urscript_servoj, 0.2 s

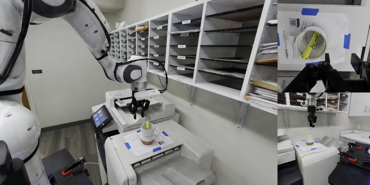R joints 8 9 -6 -130 1 140 -70, 535 16 203, 0 -1 -100, -94 35 0, 46. Camera 11 -466 592, 70 64 -32, 68 -74 0
servoj([0.1385, 0.1644, -0.1102, -2.2658, 0.0245, 2.4465, -1.2272])
rq_move(123)

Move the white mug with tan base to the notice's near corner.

servoj([0.1174, 0.2179, -0.1055, -2.2071, 0.0515, 2.4430, -1.3131])
